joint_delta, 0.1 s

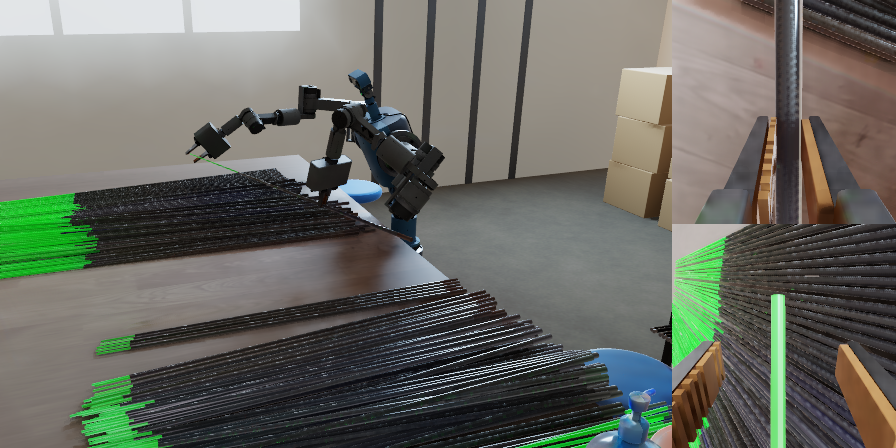R joints 27 67 -54 -124 -50 -63, 817 -372 155, 81 -5 -59, -57 -30 -77, 44. L joints -62 15 -110 -122 104 17, 403 393 170, 15 -28 -95, -88 -47 0, 9. Base. Camera 731 2211 770, -19 -92 -34, -98 20 0

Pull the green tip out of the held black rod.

R510503505509494493502 L490509511494508500491 B500500500
